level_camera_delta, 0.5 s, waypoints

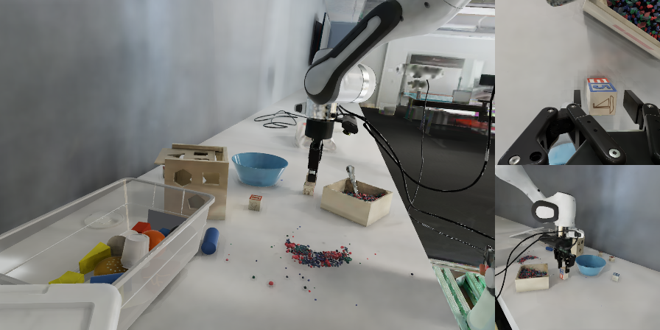R 214 307 925, 0 100 0, -26 0 -97, 55. Camera 363, 3 30 95, 100 -9 0

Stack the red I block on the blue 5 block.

R491452492500500500501
